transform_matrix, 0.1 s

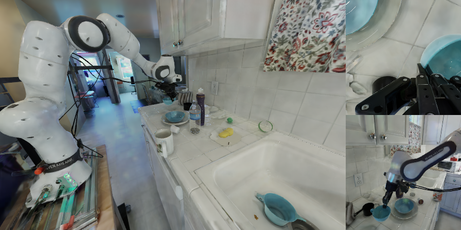R 692 209 120, 22 26 -94, -27 94 20, 3. Camera 217 -603 376, 46 80 -38, 85 -52 -7
matrix: -0.937 -0.274 0.217 0.692 -0.215 0.942 0.259 0.209 -0.275 0.196 -0.941 0.120; gripper: 0.003

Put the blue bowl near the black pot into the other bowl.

matrix: -0.933 -0.297 0.203 0.654 -0.238 0.932 0.272 0.123 -0.271 0.205 -0.941 0.120; gripper: 0.000
